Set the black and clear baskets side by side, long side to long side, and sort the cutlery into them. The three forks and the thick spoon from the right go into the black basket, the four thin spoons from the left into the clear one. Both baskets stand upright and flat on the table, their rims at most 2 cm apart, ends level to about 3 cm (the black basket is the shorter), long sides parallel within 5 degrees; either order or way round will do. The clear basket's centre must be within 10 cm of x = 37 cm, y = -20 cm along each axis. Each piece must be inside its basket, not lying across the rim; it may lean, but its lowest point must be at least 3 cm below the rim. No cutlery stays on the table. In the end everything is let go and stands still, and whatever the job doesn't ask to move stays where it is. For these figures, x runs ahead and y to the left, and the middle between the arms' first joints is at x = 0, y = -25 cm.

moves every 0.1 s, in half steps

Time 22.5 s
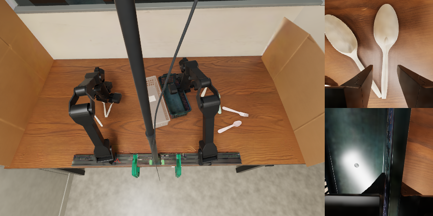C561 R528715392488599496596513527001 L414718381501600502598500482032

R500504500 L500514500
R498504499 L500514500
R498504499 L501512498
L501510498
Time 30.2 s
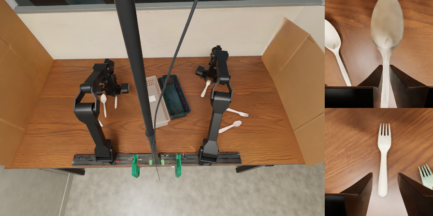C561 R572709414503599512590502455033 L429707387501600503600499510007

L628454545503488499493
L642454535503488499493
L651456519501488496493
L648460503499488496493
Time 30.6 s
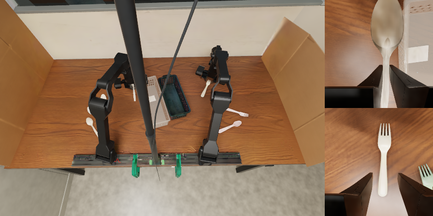C561 R572709414503599512590502455033 L458698393502600504598498518007

L635464491499490496493
L617470483501492498493
L586478479501494498493
L553488485
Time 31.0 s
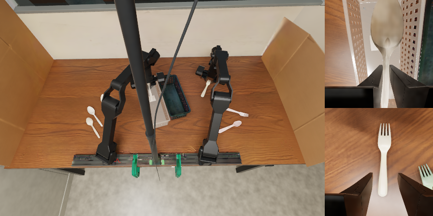C561 R572709414503599512590502455033 L479693389503600504597496522007

L518496495
hold
hold
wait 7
R500508500497500501500 L502512501
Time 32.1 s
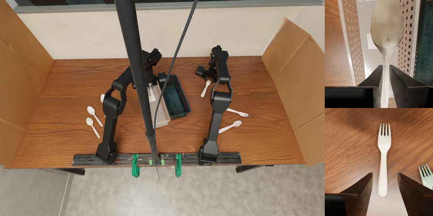C561 R572709414503599512590502455033 L480693389503600504597496522007

R500516500496500501500 L501522503500498500493
R497520501495500503500 L500530500
R499520502493500502500 L500530500
R500518500494500500500 L502530501
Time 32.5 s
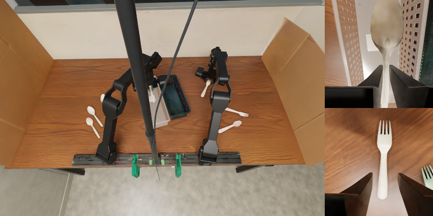C561 R572713414502600508589502455033 L480698389503600504597496523007

R500516500 L502522501497500501493
R498518499496500501500 L500522500
R498520499493500502500 L499526502
R498520499493500502500 L501530503
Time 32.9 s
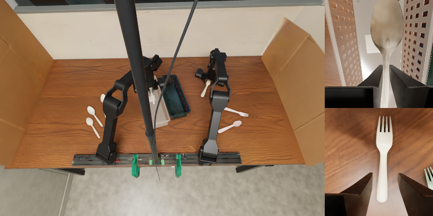C561 R572716413502600505589500455033 L480703389502600503597497523007

R500520500 L502528501
R499518502496500501500 L502526501
R498516499 L500524500
R498514499496500501500 L500522500
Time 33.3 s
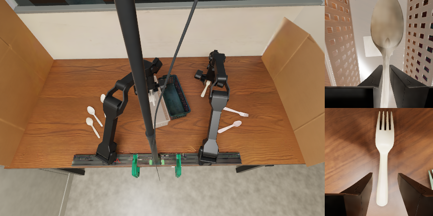C561 R572720413501600501590499455033 L480709389502600503597497523007

R499512497 L500518500
R499508502 L500514500
R500510500 L502514501
R500510500 L500514500
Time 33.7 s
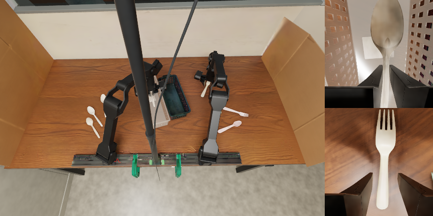C561 R572722413501600500590499456033 L481712389502600503597497523007

R498512499 L502512501497502501493
R500508500 L500514500
R500508500 L502510501
R498508499 L500510500
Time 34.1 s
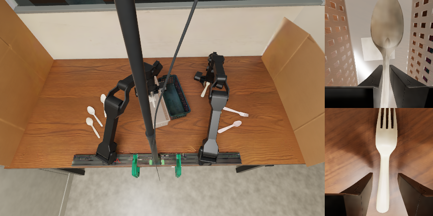C561 R572724413501600500590499456033 L481714390502600502597498523007

R499506502 L500510500
R498508499 L499510502
R500506500 L500510500
R500508500 L500510500
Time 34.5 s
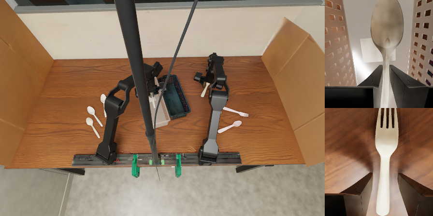C561 R572725413501600500590499456033 L481716390502600502597498523007

R500506500 L500510500
R500506500 L500510500
R500508500 L500510500
R500506500 L500510500
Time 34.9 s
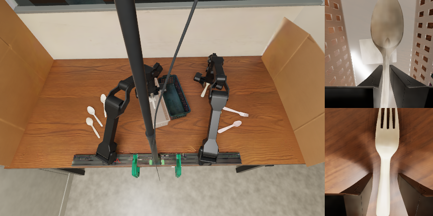C561 R572726413501600500590499456033 L481718390502600502597498523007

R500506500 L500508500
L500504500
hold
hold
hold
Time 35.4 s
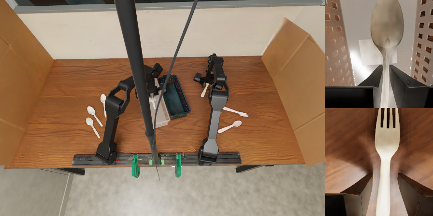C561 R572727413501600500590499456033 L481718390502600502597498523007

R498500499497500501468 L500500500500500500518
R500500500498500499468 L502500501500500500518
R500500500500500500483 L500500500500500500517
R501500498500500500489
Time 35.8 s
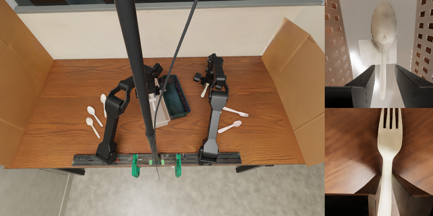C561 R572727413501600500590499456011 L481718390502600502597498523026

R500500500500500500489
R500500500500500500489
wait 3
L500490500
L500480500
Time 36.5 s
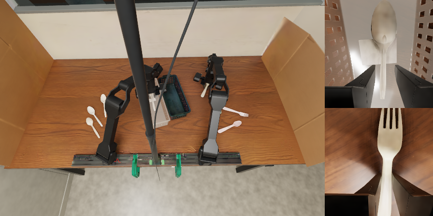C561 R572727413501600500590499456011 L481718390502600502597498523025

R498490499 L500474500
R498476499 L499472497
R500468500 L499472497
R500470500 L500476500
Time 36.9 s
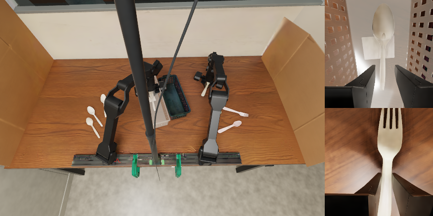C561 R572723413501600499590499456011 L481712389502600502597498523025

R498470499 L498476499
R496470499 L496472499
R496468501 L496472499
R496472501 L496476501
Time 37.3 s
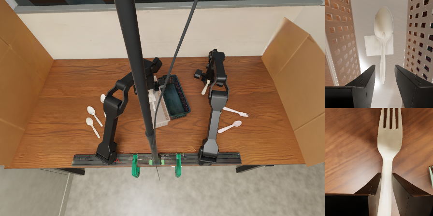C561 R571718413501600499590499456011 L480707389502600502597498523025

R494472498504500499490 L496476499
R493472496 L494474498
R492472498 L494474498
R492472498504500499490 L492476498
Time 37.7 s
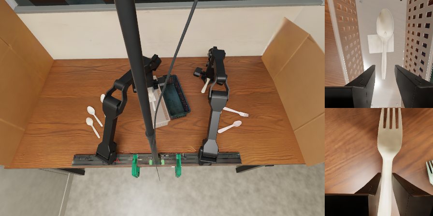C561 R569712412501600501590500456011 L479702389502600502597498523025

R492470498 L492474498
R492470498504500499490 L490472499
R492472498 L490476499
R496484501 L496488501
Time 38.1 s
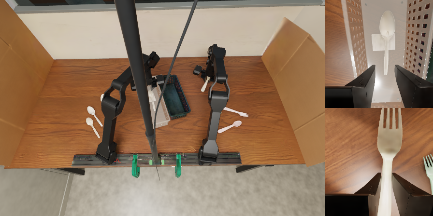C561 R568707412502600504590500456011 L477697389502600502597498523025

R497494501
hold
hold
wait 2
L487502502
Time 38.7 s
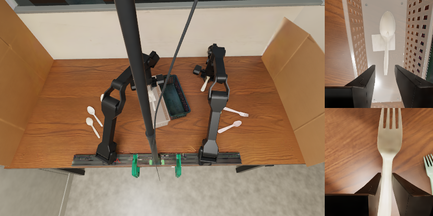C561 R568707412502600504590500456011 L477697389502600502597498523025

L451506514
L407510527
L364516530501498503500
L333518522
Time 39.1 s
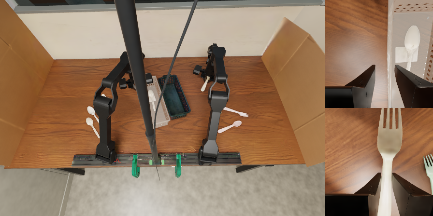C561 R568707412502600504590500456011 L456700394502600502597498524025

L315522506
L309524487499500502500
L317524467
L338526455501500503500
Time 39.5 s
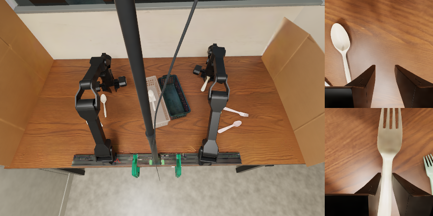C561 R568707412502600504590500456011 L419704390501600502597499524025

L365522449
L401518454
L443510469
L479504487
